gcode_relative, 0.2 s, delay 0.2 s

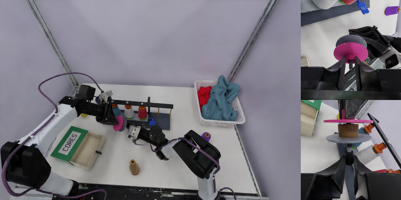R 332 80 125, 41 91 1, 74 -34 58, 18. L 315 142 187, 26 -66 -70, -25 -75 61, 21. Camera -73 -54 849, 63 3 -77, 5 -100 0

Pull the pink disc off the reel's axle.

T1 G91 G1 X7.9 Y-16.7 Z10.2 A0.1 B-0.1 C0.3 S0.0
T2 G91 G1 X-7.8 Y11.7 Z9.2 A0.6 B0.7 C0.5 S0.0
